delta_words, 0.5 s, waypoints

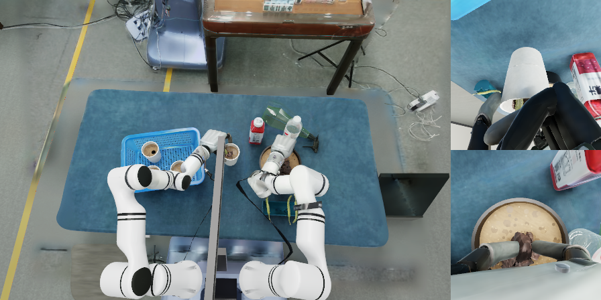R 200 1195 474, -13 99 5, 35 0 94, 12, tips -4 102 109, -18 110 144, -21 81 87, -36 80 73, -52 81 66. L -12 1157 465, 59 79 -17, 28 0 96, 70, tips 4 79 136, 17 140 148, 23 71 93, 31 80 72, 46 87 62. Camera 1314, -1 93 38, 100 2 0

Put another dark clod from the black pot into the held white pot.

R left 13 up 19 near 5 tipaway 2 ccw 1 tipleft 6 close 12i500500500 L right 7 near 1 close 25t500499501i500500500
